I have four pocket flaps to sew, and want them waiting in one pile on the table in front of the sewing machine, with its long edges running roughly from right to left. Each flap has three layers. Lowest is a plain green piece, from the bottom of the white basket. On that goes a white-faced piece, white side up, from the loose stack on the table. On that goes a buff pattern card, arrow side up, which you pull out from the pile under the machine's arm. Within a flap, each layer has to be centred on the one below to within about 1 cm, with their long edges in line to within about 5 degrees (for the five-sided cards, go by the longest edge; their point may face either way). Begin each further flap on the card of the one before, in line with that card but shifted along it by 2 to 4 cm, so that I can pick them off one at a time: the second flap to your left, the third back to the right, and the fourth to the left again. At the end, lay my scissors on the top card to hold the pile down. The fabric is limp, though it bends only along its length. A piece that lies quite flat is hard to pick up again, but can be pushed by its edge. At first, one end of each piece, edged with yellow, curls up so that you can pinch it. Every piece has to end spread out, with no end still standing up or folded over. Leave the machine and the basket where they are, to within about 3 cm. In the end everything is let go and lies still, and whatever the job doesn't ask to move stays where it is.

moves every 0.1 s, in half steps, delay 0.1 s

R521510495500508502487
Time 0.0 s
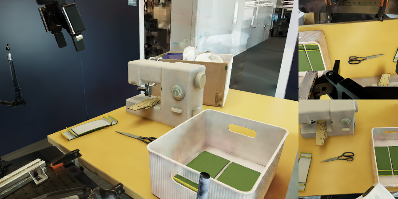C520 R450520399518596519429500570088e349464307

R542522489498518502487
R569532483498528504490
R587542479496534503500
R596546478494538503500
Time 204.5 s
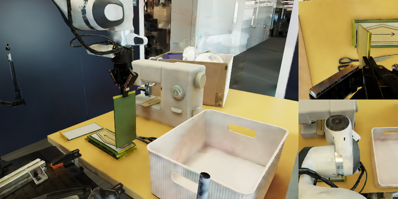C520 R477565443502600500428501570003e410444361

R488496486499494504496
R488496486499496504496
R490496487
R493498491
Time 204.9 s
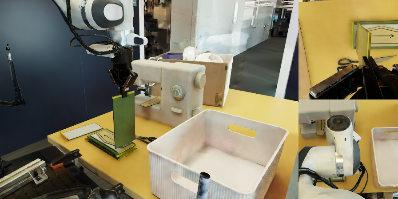C520 R477564442500600500427500569003e409443361

R495498495
hold
hold
hold
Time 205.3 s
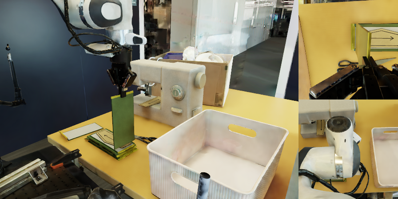C520 R476564441500600499427501568003e407443361

hold
hold
hold
hold
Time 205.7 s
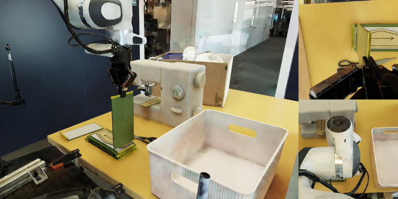C520 R476564441500600499427501568003e407443361

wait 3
R499506506
R497512508
R495514509
R495516511
R494516513
R494514513
R494514513
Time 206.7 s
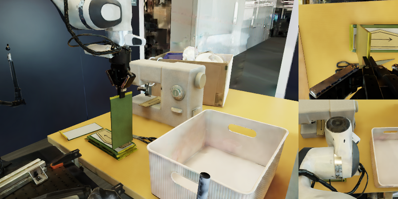C520 R474565442499600499426500567003e408443361

R496514514
R496514516
R496514516
R494516517
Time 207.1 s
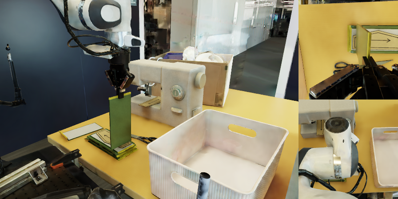C520 R473566443498600499426499567003e408443361

R494518519
R491522523
R489524527
R484528530
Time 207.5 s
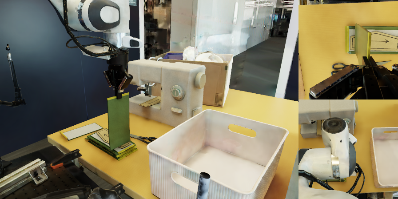C520 R471567444498600499426499567003e409444361

R480532534
R470542543
R463548550
R455562557
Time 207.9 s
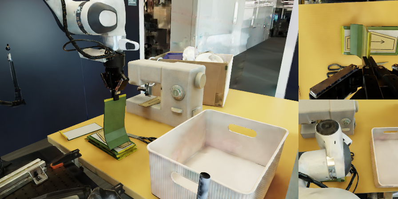C520 R467570448499600499426500567003e413445362

R452572560
R456574557
R459580555
R461584555
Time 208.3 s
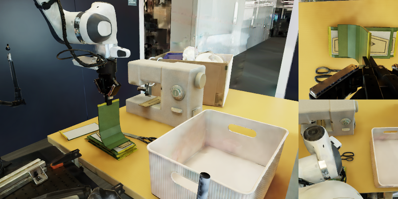C520 R459579455500600498426501567003e419448365

R463580554
R465580554
R469574553
R474570549
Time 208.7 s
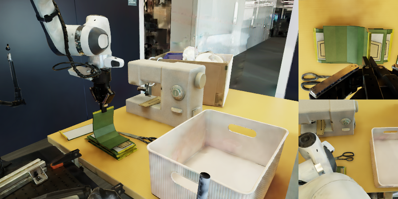C520 R453588460500600498426501567003e426452370

R478562544
R485550536
R490544531
R493540527
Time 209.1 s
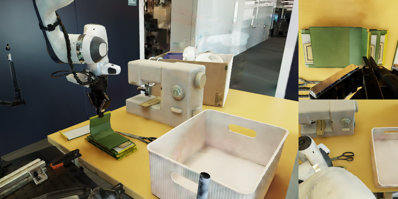C520 R449594464499600499426500567003e430456374

R495536526
R493536525
R493534523
R493534523
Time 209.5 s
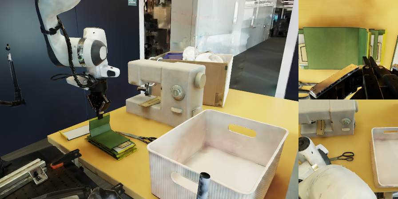C520 R448597466499600499426500567003e431457376

R493534521
R496530520
R498528516
R500524514
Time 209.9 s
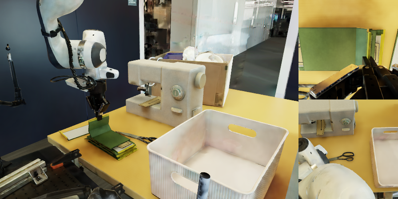C520 R447598467499600499426500567003e432459378

R500522512
R500520512
R500520512
R499518510
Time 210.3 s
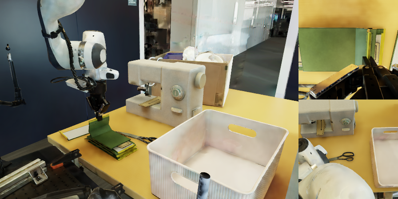C520 R447600468500600499426500568003e433459379

R499512508
R501506504
hold
hold
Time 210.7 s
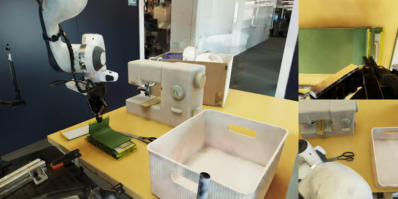C520 R447601469500600500427500568003e433460380

hold
hold
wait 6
R496494499500498500540
R494492501500498500540
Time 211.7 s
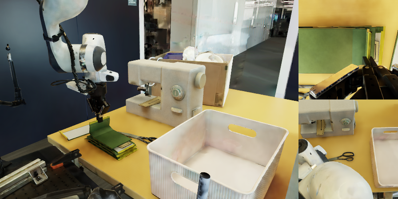C520 R447601469500600500427500568006e433461380

R482470514500498500540
R471448525500498500540
R457444521500484500532
R450450510498468500523
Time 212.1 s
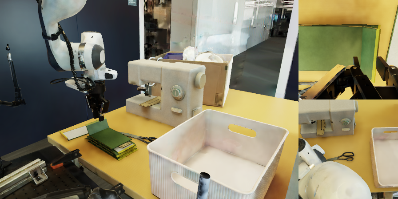C520 R444598473501600502425499567043e432460380

R446462497496456501514
R447472487494448501500
R448482481494446503500
R450488480494444501500
